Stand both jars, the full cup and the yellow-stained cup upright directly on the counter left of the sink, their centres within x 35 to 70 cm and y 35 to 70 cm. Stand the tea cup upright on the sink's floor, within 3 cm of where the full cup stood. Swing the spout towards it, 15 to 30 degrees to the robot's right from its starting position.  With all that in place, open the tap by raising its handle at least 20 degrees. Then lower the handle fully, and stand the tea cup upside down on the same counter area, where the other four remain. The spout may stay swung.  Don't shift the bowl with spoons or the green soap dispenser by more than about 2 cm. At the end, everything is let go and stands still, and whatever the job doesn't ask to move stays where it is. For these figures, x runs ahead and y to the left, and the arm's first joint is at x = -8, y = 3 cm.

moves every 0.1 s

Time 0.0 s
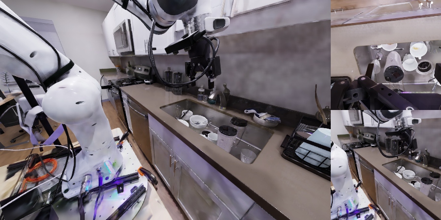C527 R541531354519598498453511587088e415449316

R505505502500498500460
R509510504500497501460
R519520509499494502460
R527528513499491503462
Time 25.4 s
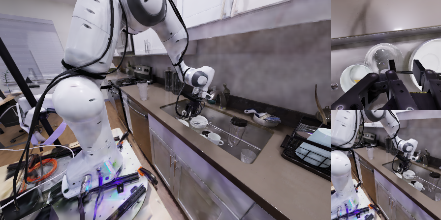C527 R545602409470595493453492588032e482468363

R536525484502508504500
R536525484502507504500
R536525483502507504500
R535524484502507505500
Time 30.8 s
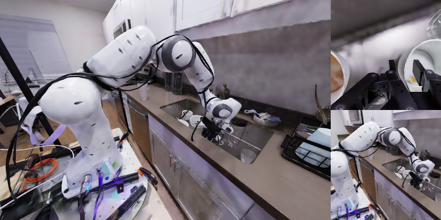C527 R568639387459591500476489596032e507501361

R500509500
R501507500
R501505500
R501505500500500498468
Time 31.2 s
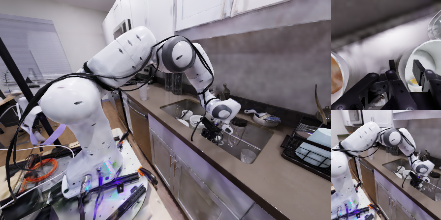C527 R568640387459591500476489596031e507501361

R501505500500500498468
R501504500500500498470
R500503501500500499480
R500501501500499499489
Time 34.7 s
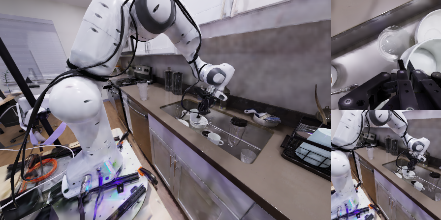C527 R557594408462593503484491598006e488472361

R461463535502505500494
R464469534502505500494
R466473536502505499494
R468475538502505499494
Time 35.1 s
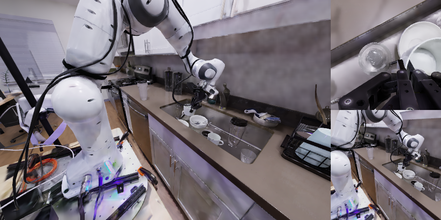C527 R547589418462592504489491599006e482468362

R468478540503505498494
R469480541503505498494
R469482540503505498494
R469483540502505498494
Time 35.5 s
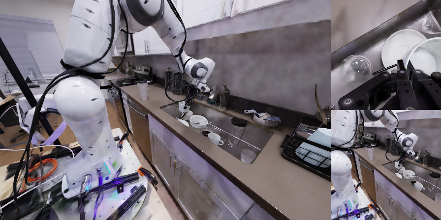C527 R538588430463593506493491599006e479466364

R469483541502504499494
R470483541502504499494
R471483542503504499494
R471484542503505498494
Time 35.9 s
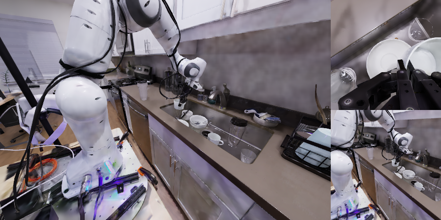C527 R529588442464593508497491600006e476466367

R472484541503505498494
R471485542502505498494
R471485542502504499494
R472485543502504499494
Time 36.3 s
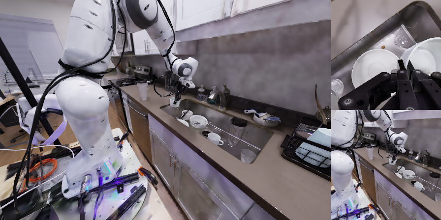C527 R521588453466593509502491600006e473466370

R472486544503504499494
R474487546503504499494
R475487547503504499494
R475488548503505500494
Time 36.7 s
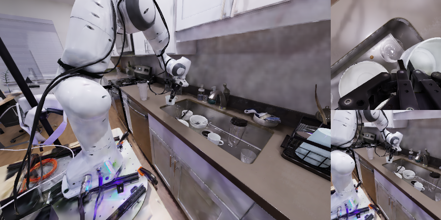C527 R511587463467594511506490599006e470467373

R476488550503505500494
R476488551503504500494
R476488552502504500494
R476488553502504500494
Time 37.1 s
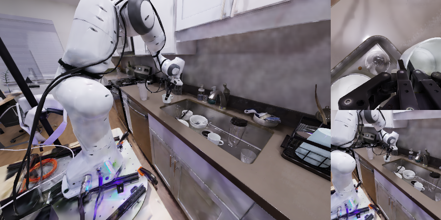C527 R503587475468594513510490599006e468469378

R477488553503504499494
R477488553503504499494
R477488552503504499494
R477488552502504499494
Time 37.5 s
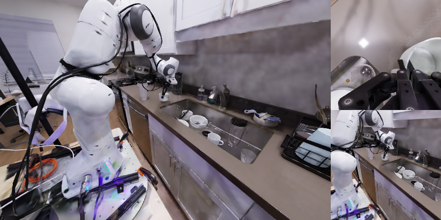C527 R494587487469594515514489598006e466472383

R477488552502504499494
R477488553502504499494
R478489552502504499494
R479489552502504498494
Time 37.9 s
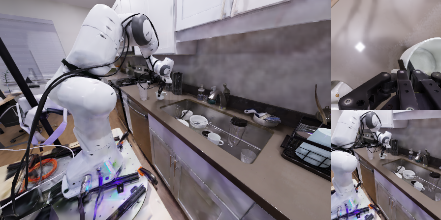C527 R485587499470594516519489598006e463476388

R479489552502503498494
R480489552502503498494
R481490551502503498494
R484491547502503498494
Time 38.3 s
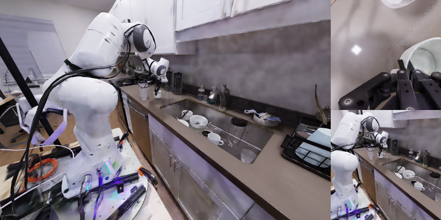C527 R477588510471594518523488597006e460482394

R488491540501503498494
R495497530
R501501521
R505503515
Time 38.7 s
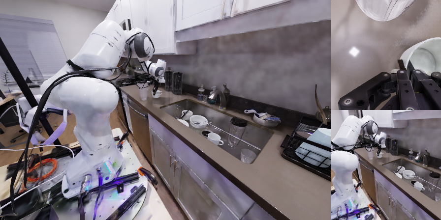C527 R472591517472594519525488596006e459487398

R507501512
R507498511
R507496511
R507496509
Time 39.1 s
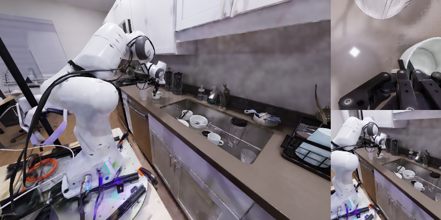C527 R473594517472594519525489596006e459490399

R507499508
R507501506
R507501506
R507501505
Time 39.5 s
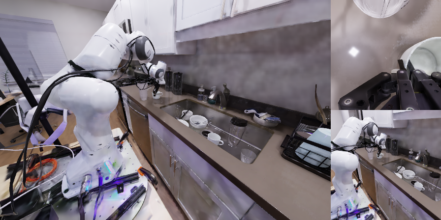C527 R473594518472594519526488596006e459490399

R507501505
R507501505501499499526
R507501505501499499526
R507501505501499499525
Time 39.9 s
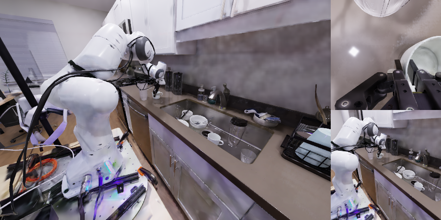C527 R474595518473594519526488596019e459490399

R506498506501499499516
R503493506501499500508
R501492504
R498493502
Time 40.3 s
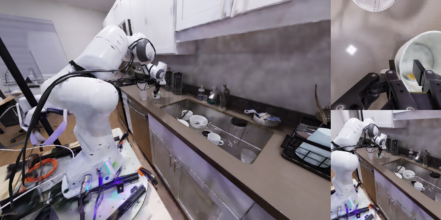C527 R475595520474594520525486596032e460492400

R497496499
R497499497
R498500496
R499500497
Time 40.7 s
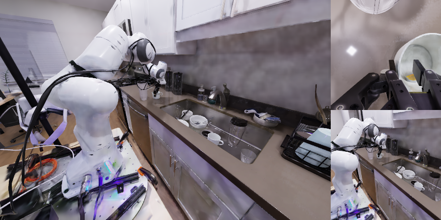C527 R475594520473594520525487596032e460492400

R499500498
hold
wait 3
R502492498
R504484496
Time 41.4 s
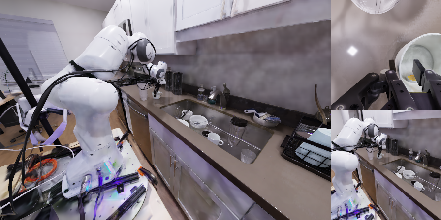C527 R475594519472594520525487596032e461491399

R509467493
R513453489
R521447476500500499500
R528448465500500498500
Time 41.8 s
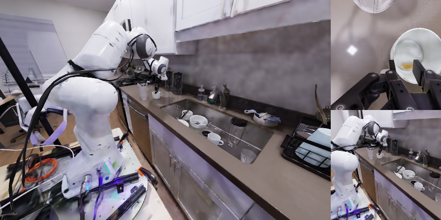C527 R479583518473594520525487596032e462487396

R530464454499500497500
R529480447498499497500
R526492444498499497500
R525499444498499497500
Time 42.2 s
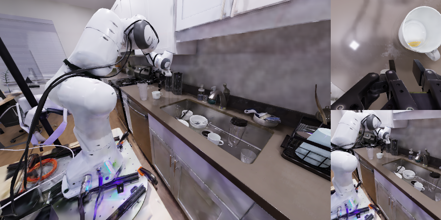C527 R489575507474595519525487596032e463478389

R525502445498499496500
R526501448499499495500
R528503450500500495500
R528504451501500495500
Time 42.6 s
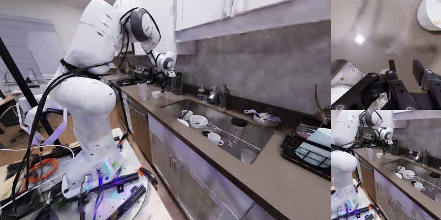C527 R498576495476596516524489596032e465472384

R529505451501500495500
R529508452501500495500
R529509452500500494500
R529511454500499494500
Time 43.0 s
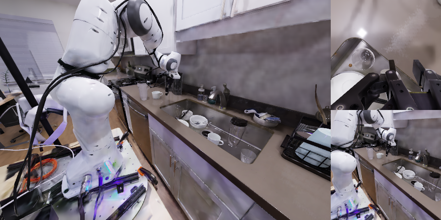C527 R507579483479597515524490596032e466469379

R529512455500499494500
R529513456501499495500
R529514456501500495500
R529514456501500494500
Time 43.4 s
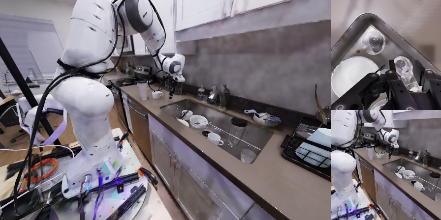C527 R516584473483597514524490597032e467467376

R529514456501500494500
R528513457500499494500
R529513457500499494500
R530513457500499494500
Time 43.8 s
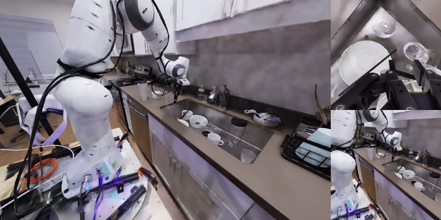C527 R525589462486598513523491597032e469467374

R529513458501499494500
R529513458501500495500
R529514458500500495500
R529514458500499494500
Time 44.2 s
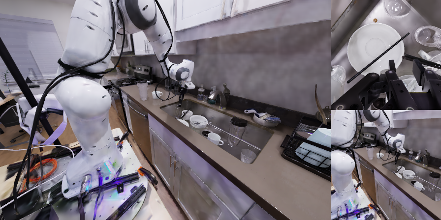C527 R534594452489599512523491597032e472467372

R530514458500499494500
R531516459500499494500
R531516460500499494500
R532518460500499494500
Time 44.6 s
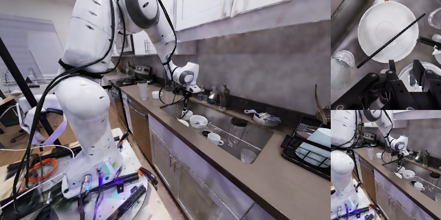C527 R543598441493599511523491597032e475467370

R532519460500499494500
R532519461500499494500
R532519461500499494500
R532519461500499494500
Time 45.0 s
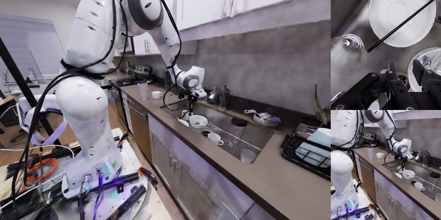C527 R552603431496599510522491597032e478469368

R532519461499499494500
R533519460499499494500
R533519460499499494500
R533519461499499494500
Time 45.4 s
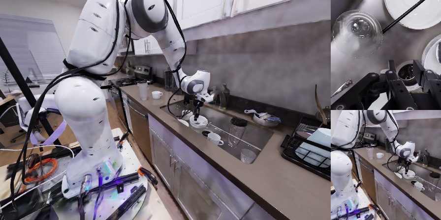C527 R561609420500600509522491597032e483471367

R534519461499499494500
R535518462499499494500
R536518463499499494500
R537518463499499494500
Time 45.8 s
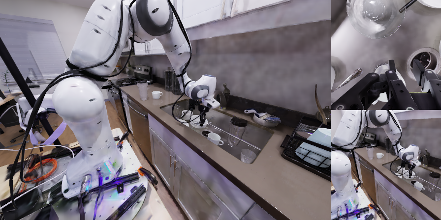C527 R569614409503600508522492597032e487474365

R538518463499499494500
R537518464499499494500
R530514474499499494500
R527512477499499495500
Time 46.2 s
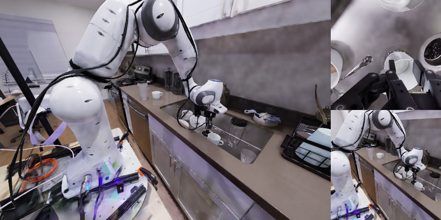C527 R578619400506600507522492597032e492478364

R524510480499499495500
R523509481499499495500
R522508481499499495500
R520507482500499495500
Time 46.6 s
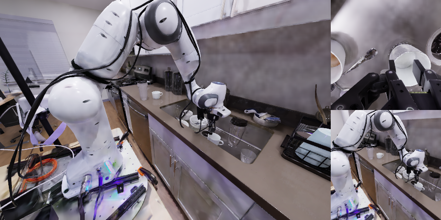C527 R582621396507600507522492597032e494480363

R516505485500499496500
R514504487500499496500
R513503489500499496500
R513503490500499496500
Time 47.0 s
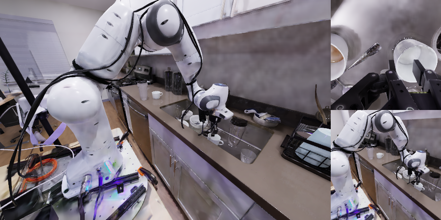C527 R584622393508599507522492597032e496482362

R513504489500499497500
R513504489500499497500
R512504490500499497500
R510503492500499497500
